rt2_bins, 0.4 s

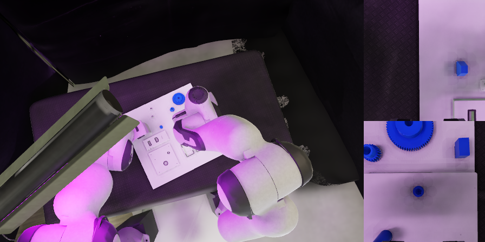R 437 -204 99, -1 0 -100, 12 -99 -1, 26. L 416 100 106, -1 0 -100, 12 -99 0, 24. Camera 194 -61 1257, 20 -7 -98, -32 -95 0

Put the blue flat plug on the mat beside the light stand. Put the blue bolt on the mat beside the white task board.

0 134 131 124 129 128 129 165 136 115 120 128 127 129 175
